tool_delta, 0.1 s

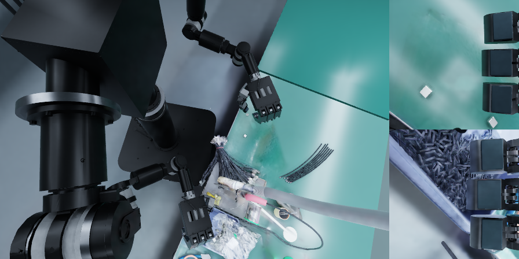R 27 904 -145, -15 97 -19, 35 24 91, 13, tips -112 -73 124, -90 -88 119, -67 -106 120, -45 -125 113. L 275 816 358, 2 99 12, 83 5 -55, 31, tips -112 68 129, -100 102 127, -78 123 128, -54 140 120. Base. Camera 920, 0 95 32, 100 0 0

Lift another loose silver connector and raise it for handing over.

R501499497500500500499i500500500m500500500r500500500 L500500500500500500499t500501500i500500500m500499500r500500500 B500500500
